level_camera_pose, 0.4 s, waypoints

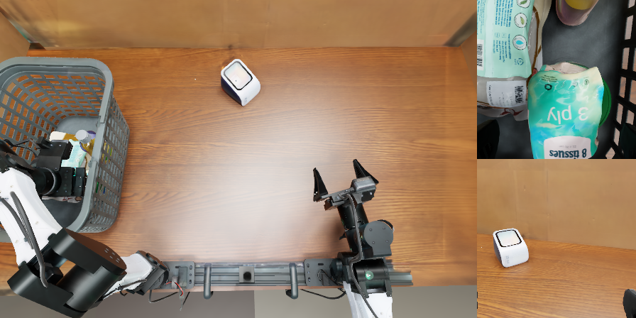R 242 697 216, -21 0 98, 98 -1 21, 98. L -422 738 194, 0 97 25, 100 0 1, 79. Camera 896, 0 95 33, 100 0 0
R561674304479500598598499521098 L394684299500597525600500501079

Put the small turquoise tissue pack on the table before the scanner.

L395692299501597524600498502080
